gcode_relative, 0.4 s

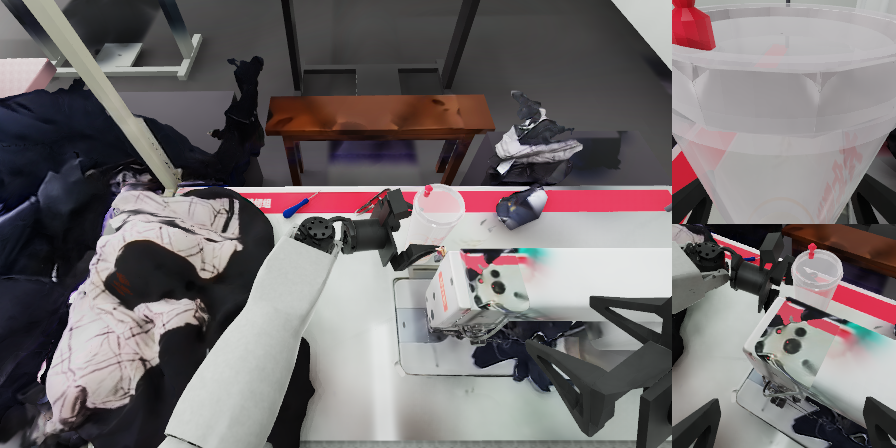R 384 -183 286, 67 39 -63, 50 -87 -1, 89. L 604 -103 99, 22 -96 -19, -97 -23 1, 83. Camera 305 46 621, 51 3 -86, 3 -100 -2

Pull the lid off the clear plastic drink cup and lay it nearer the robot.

T2 G91 G1 X0.5 Y-1.7 Z2.2 A-0.2 B0.3 C-0.1 S68.5
